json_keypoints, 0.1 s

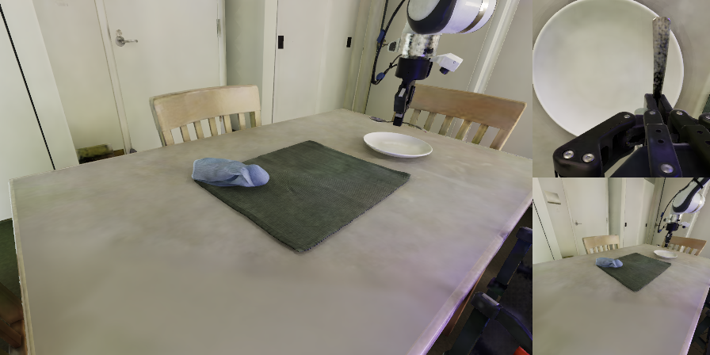R 548 -284 104, 0 -1 -100, -25 97 -1, 7. Camera 190 508 322, 67 -58 -47, -64 -77 4
{"arm": {"points": [547.2, -282.9, 224.4, 551.1, -296.4, 104.5, 544.3, -270.7, 104.4]}}

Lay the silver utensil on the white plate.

{"arm": {"points": [563.6, -354.9, 209.1, 563.6, -365.1, 89.1, 562.7, -345.0, 89.1]}}
